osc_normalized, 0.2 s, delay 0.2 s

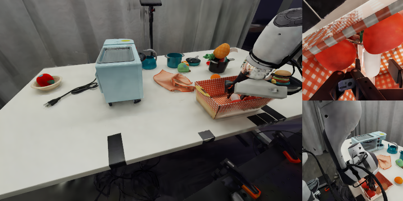R 406 -148 33, 24 -26 -93, 68 73 -3, 50. Camera 141 390 382, 73 -31 -61, -41 -91 -2

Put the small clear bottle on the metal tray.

[-0.002, 0.001, 0.002, -0.006, 0.004, -0.004, -0.13]
